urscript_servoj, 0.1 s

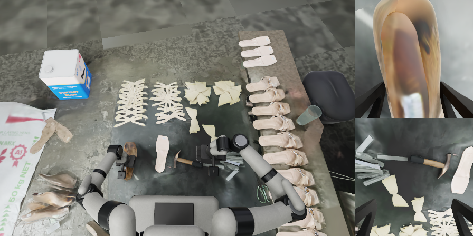R joints -39 67 -34 -125 -17 -51 -91, 354 -168 358, -1 2 -100, 1 100 2, 89. L joints -28 42 -44 -73 -107 -62 -18, 389 285 61, -3 1 -100, 11 99 1, 64. Camera 80 7 1387, 43 -2 -90, 0 -100 2
servoj([-0.6814, 1.1742, -0.5978, -2.1842, -0.3028, -0.8834, -1.5816]) # right
rq_move(3) # right
servoj([-0.4969, 0.7363, -0.7708, -1.2733, -1.8599, -1.0751, -0.3184]) # left
rq_move(73) # left

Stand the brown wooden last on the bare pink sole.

servoj([-0.6755, 1.1797, -0.5964, -2.1883, -0.3098, -0.8844, -1.5751]) # right
servoj([-0.5531, 0.6443, -0.7577, -1.2891, -1.6831, -1.1214, -0.5324]) # left
rq_move(190) # left
